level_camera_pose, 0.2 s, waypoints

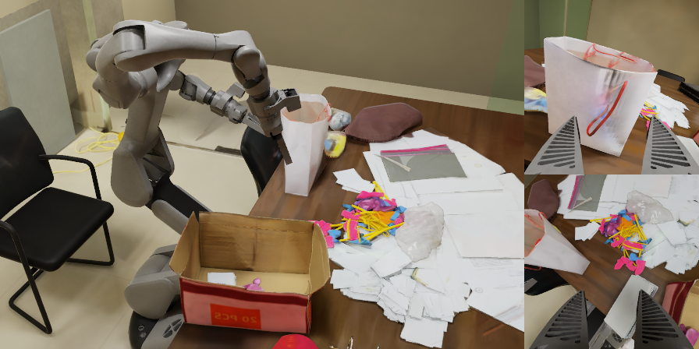R 64 918 1474, 28 92 26, 27 19 -94, 89. L 34 1050 1825, 88 36 -31, -20 -30 -93, 119. Camera 1265, 0 56 83, 100 0 0
R516729618528592526527519406089 L508762706588536469480470407119

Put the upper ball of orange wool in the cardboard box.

R518729622528592528528520406090
